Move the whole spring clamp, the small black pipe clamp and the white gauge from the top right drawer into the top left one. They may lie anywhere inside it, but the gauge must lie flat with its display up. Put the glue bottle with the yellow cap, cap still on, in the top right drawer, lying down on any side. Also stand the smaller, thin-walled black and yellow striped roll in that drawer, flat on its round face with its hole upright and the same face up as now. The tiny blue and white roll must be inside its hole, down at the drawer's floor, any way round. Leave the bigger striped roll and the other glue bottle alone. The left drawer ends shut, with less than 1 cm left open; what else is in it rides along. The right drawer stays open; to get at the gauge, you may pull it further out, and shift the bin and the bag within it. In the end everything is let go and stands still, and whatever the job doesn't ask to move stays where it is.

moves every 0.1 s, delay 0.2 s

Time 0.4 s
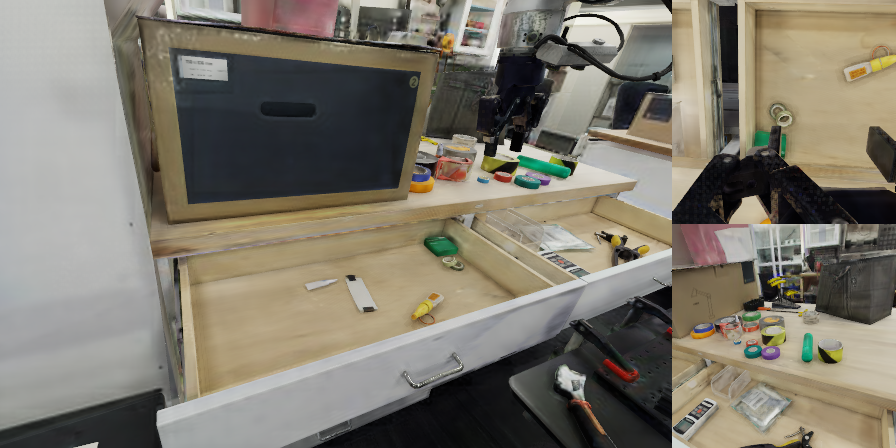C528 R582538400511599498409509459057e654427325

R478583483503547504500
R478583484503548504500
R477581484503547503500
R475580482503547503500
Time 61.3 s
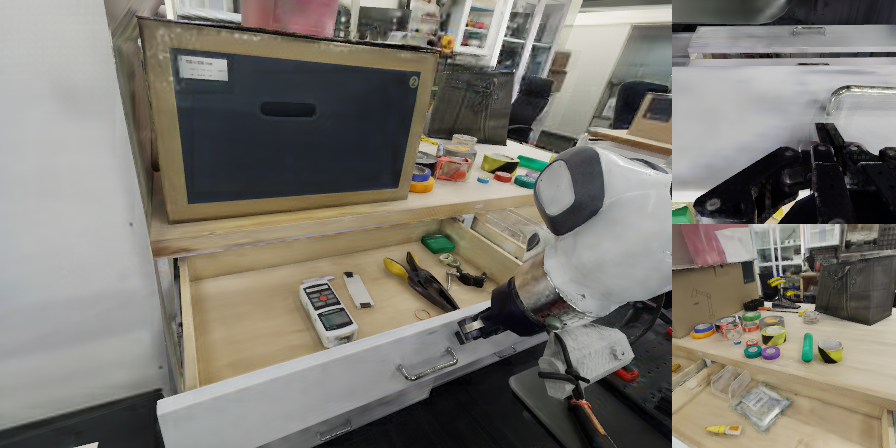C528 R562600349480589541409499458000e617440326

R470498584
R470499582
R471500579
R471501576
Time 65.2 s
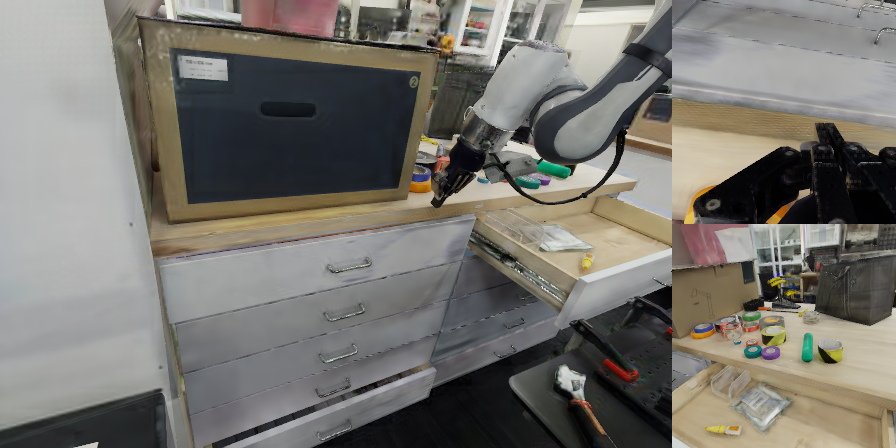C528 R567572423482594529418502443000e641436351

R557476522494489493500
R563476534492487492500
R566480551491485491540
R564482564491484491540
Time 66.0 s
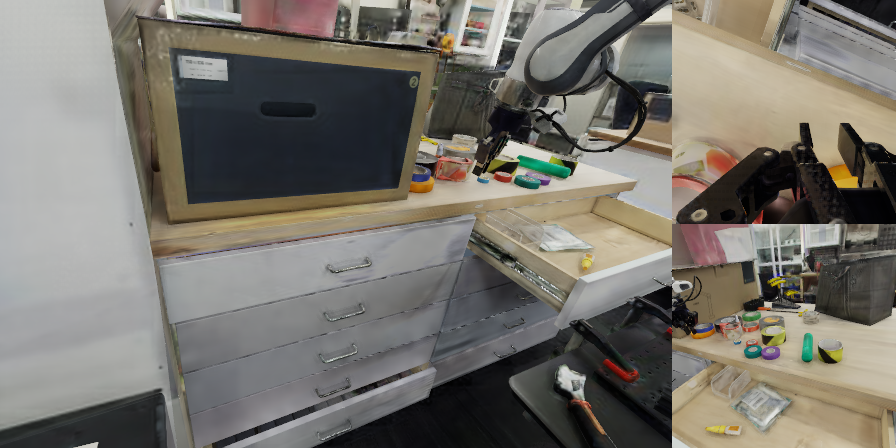C528 R600559452492598516432507427027e652434354

R542501574489485496509
R538499569490486496500
R529499554492489496500
R521498541493490497500
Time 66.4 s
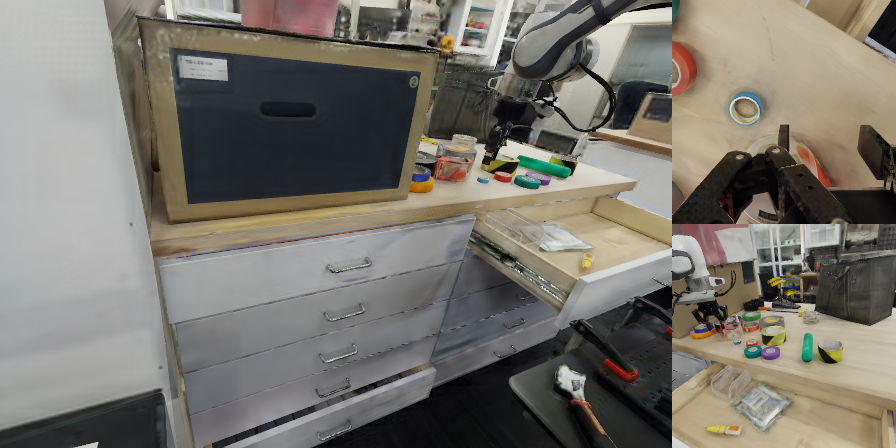C528 R615559474497600507442504419051e654443368

R511497524495493498500
R505496511496494500500
R503494503497495500500
R503493498497496500500
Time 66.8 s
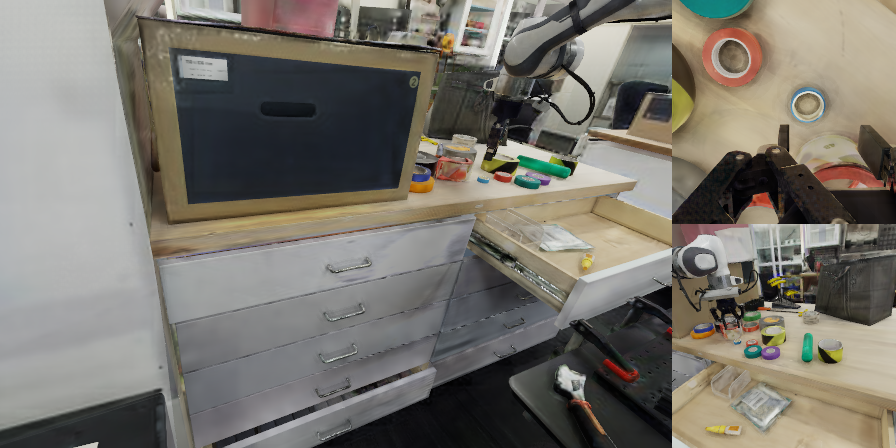C528 R621560487500600502447502415051e655451378

R503492496497496500500
R503493495498496500500
R502494495498497500500
R501496496
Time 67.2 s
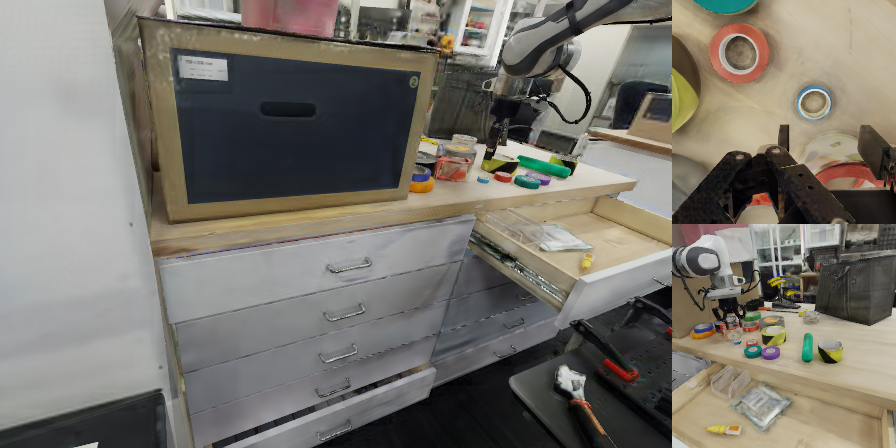C528 R621559488500600501449501414051e654453380

R501497496
R501497497
R501498498
R501498498
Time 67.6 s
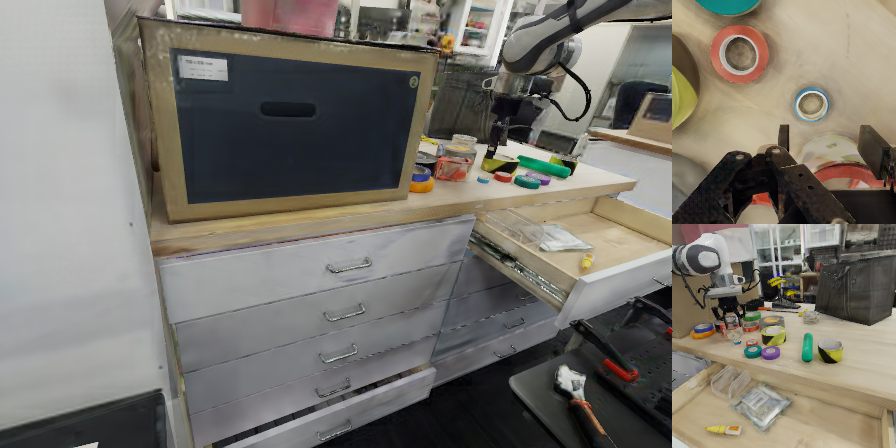C528 R621559488501600500450500413051e655453380

R500499498
R500499498
R500500498
R500500498
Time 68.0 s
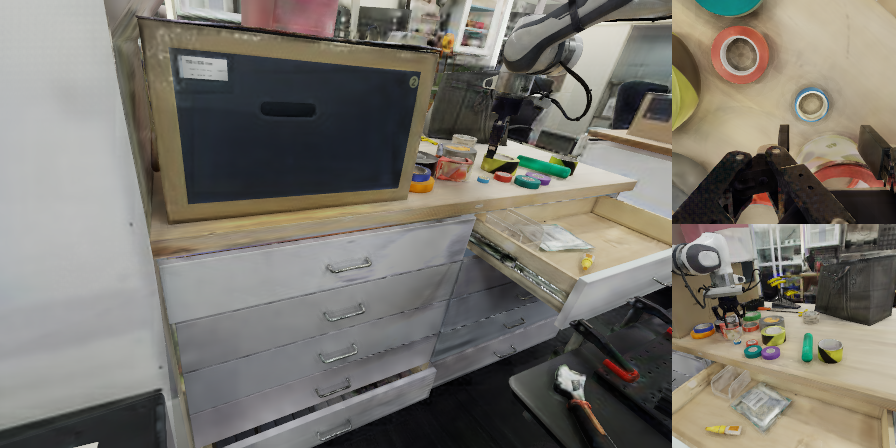C528 R621558488500600500450500413051e655453380

R500500498
R500501498
R500501498
R500501498
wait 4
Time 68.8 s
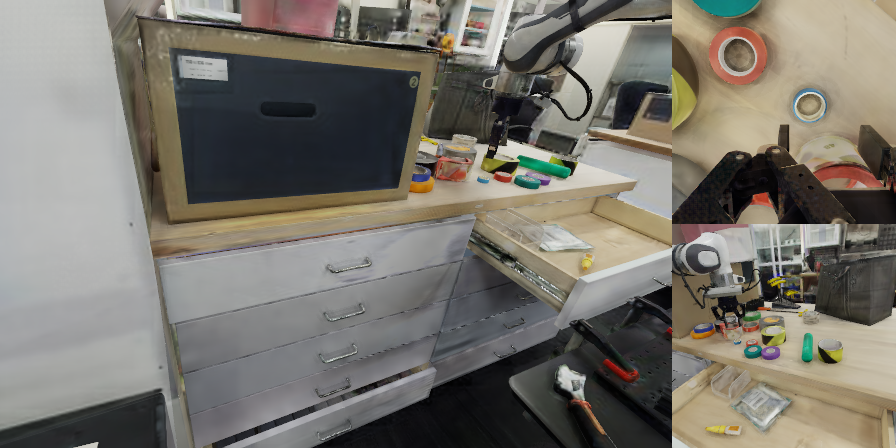C528 R621558487500600499451500413051e655453379

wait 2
R500512502
R501523502
R501531503
R501536506
R502537508
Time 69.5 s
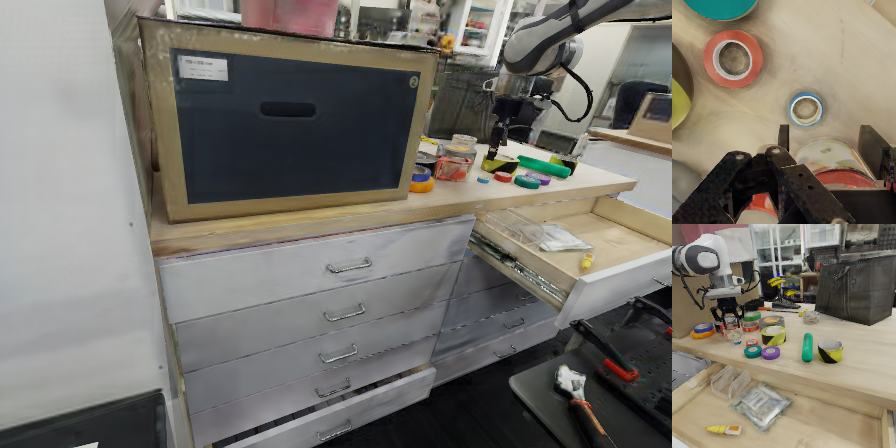C528 R621560486500600498451499413051e655453380

R502536509
R501531510
R501527510
R500521510
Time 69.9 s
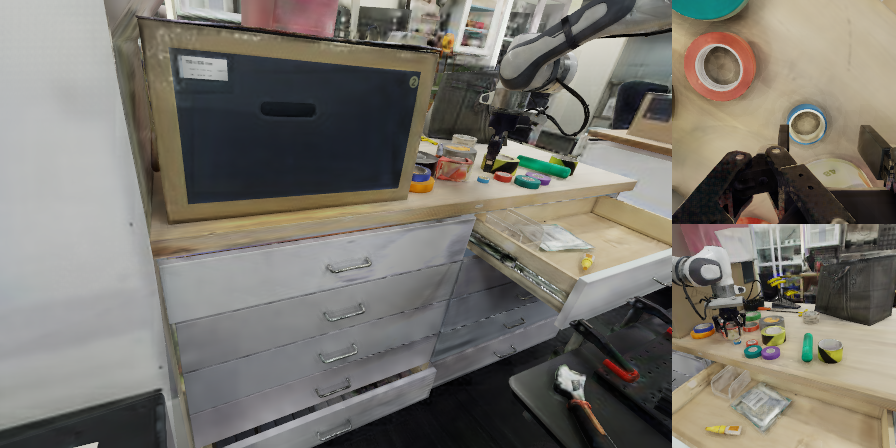C528 R622569485500600498451498413051e655455382

R501517509
R501514509
R501512509
R501510509
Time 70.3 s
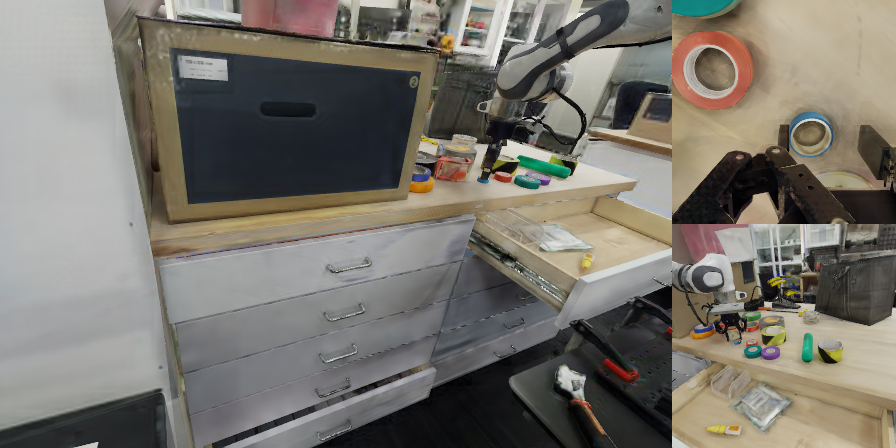C528 R621574485500600498451498413051e655457383

R501509509
R501508509
R501507509
R500507508502501500460
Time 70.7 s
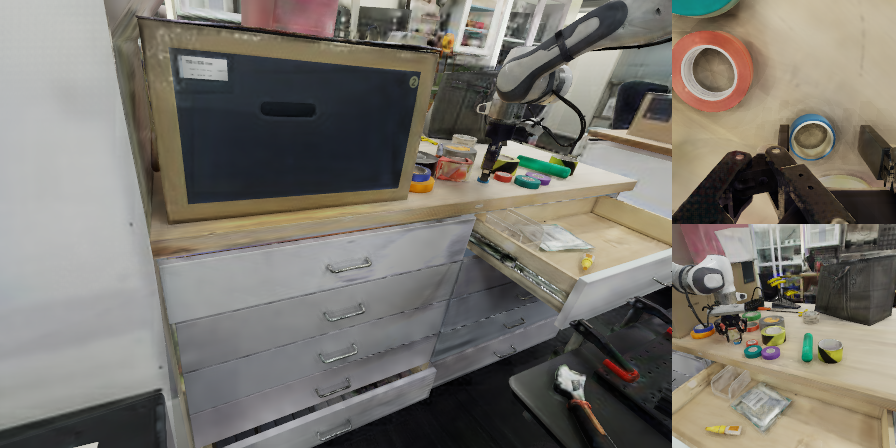C528 R622575485500600498451498413051e655458384

R499505506501501500460
R499502504501500500460
R498500503500500500464
R498499503500500500467
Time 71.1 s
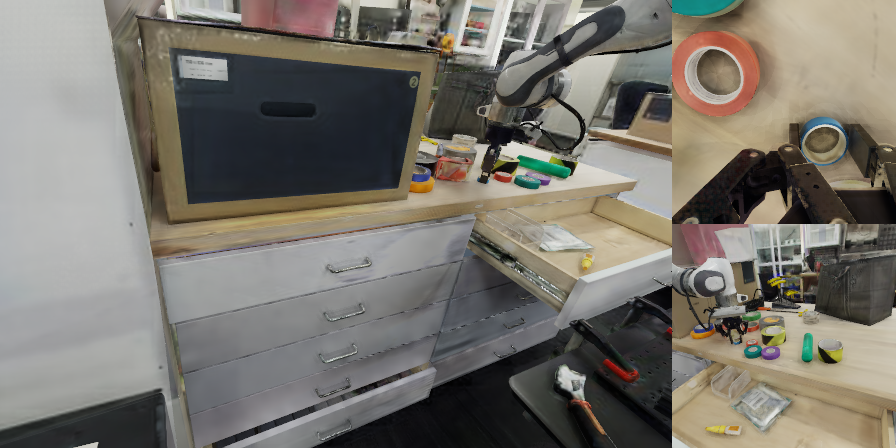C528 R622577487500600500450500413035e655459385

R499499502500500500467
R500489501500500500467
R501479500
R501472499
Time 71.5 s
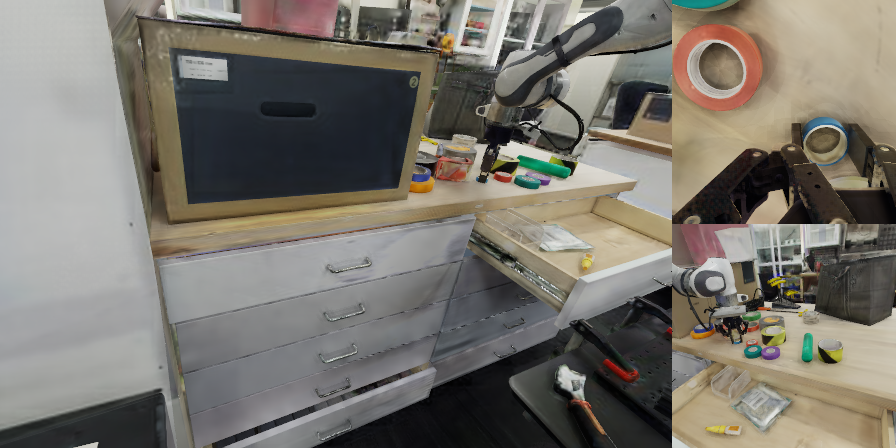C528 R622577488500600500450500413034e655459385

R501469495
R501474492
R501482490
R501489489
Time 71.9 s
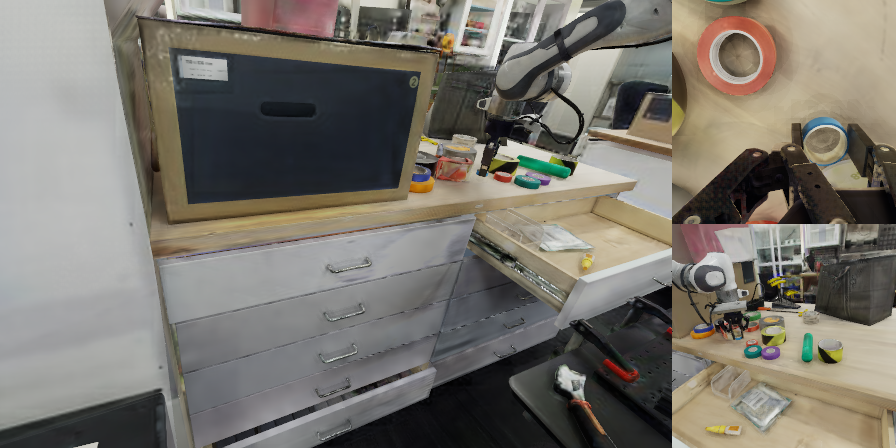C528 R621572490500600502450502413034e655459384

R501493489497500500490
R501495489497500500490
R501494489497500500490
R500494490
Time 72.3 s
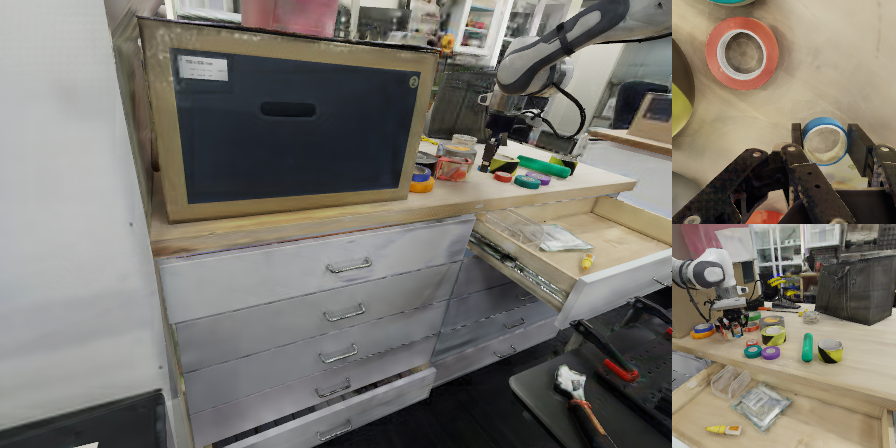C528 R622570490500600502450502413034e655457383

R499495492
R498496494
R498499495
R499501496
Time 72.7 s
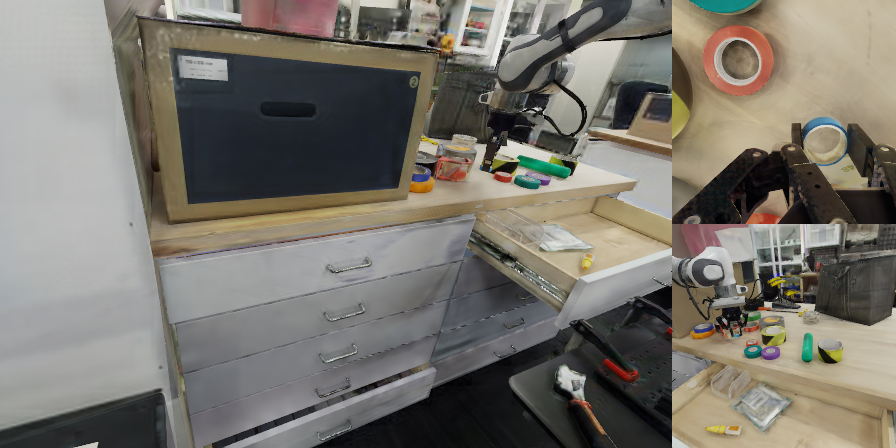C528 R622568489501600501450501413034e655457383

R499502497
R500502498
R500501500
hold
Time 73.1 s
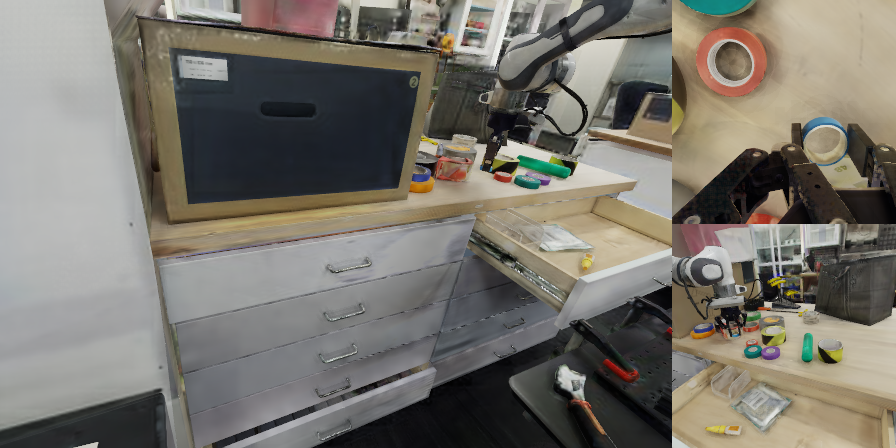C528 R622568487501600500450500413034e655456382

R500499502
R500499502
R500500502
R500500502
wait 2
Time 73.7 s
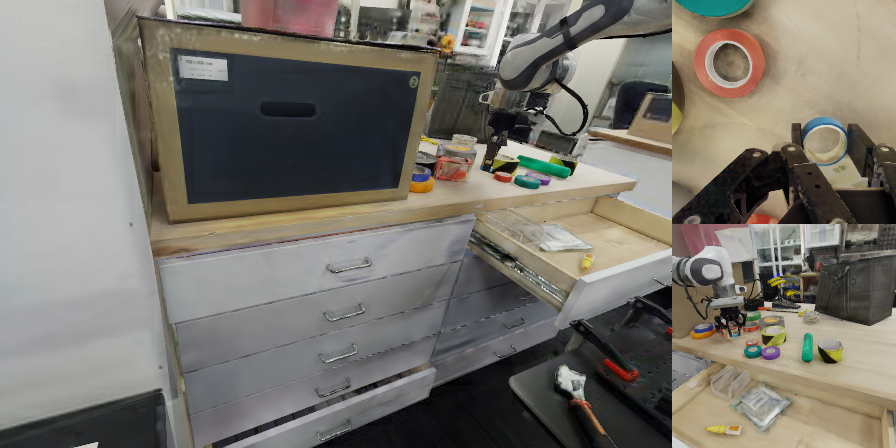C528 R622568487500600500450500414034e655456382

hold
hold
hold
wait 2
R514501500500504500490
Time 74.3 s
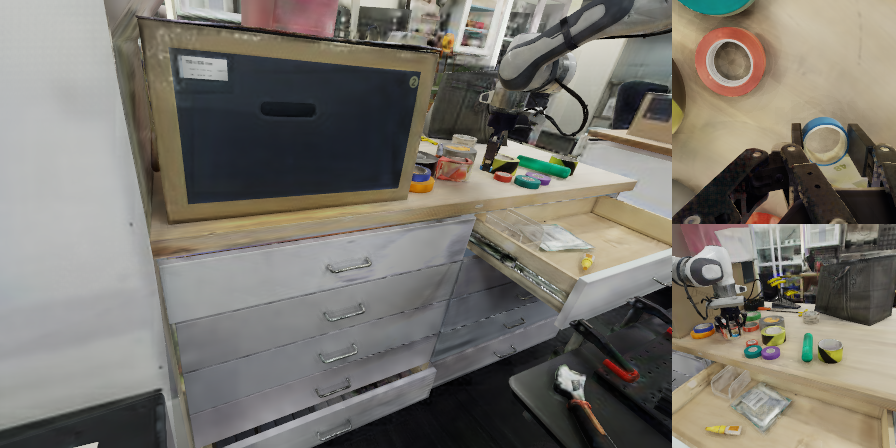C528 R622568487500600500450500413034e655456382

R528501499500508500490
R553501497500516500490
R573499495500522500490
R587498493500527499490
R593496491500530499490
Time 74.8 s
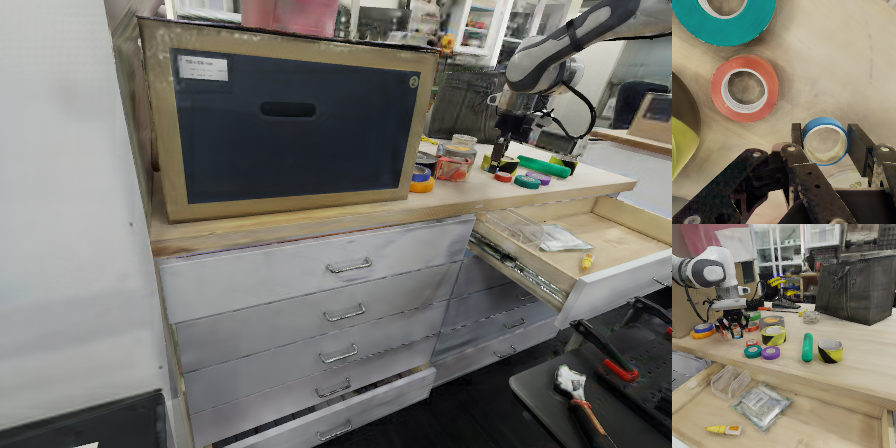C528 R630569488499600500444499417034e658455382

R593496490500531499490
R591496489500531499490
R589497490500531499490
R588497491500531499490
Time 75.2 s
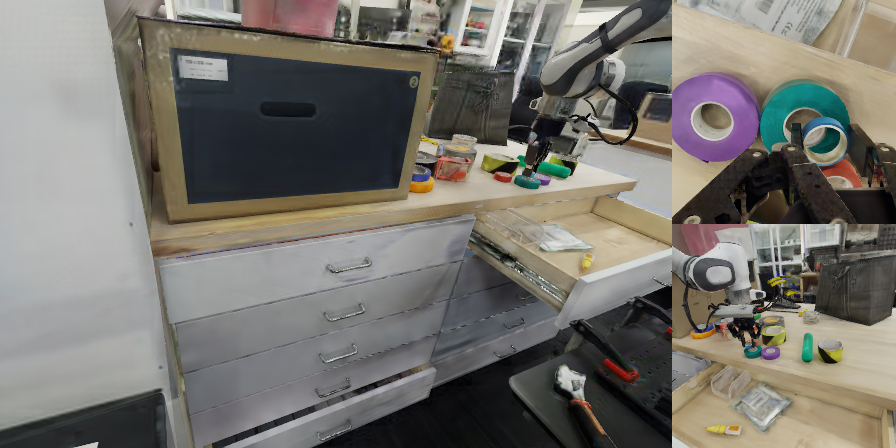C528 R659569487499600500423499436034e666452379

R588498492500531499490
R588498493500531499490
R588499494500532499490
R588499497500532499490
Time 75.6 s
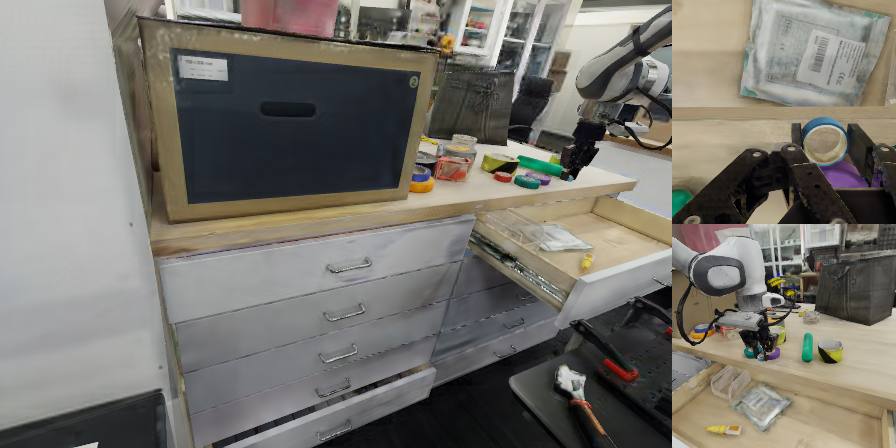C528 R687569484499600500408499461034e673451377

R583511501500533499490
R578523504499533499490
R560544507499524500490
R546559510499515499490
